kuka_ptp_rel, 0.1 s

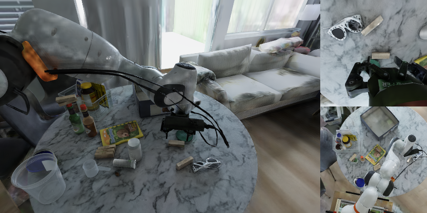R joints -21 52 -4 -72 6 125 -55, 684 -295 41, -2 1 -100, -47 88 2, 87. Camera 231 -515 567, 67 47 -57, 57 -82 0

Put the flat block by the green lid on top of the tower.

PTP_REL {A1 -0.02, A2 0.22, A3 0.02, A4 -0.05, A5 0.00, A6 0.27, A7 -0.02}
GRIP(87.2)
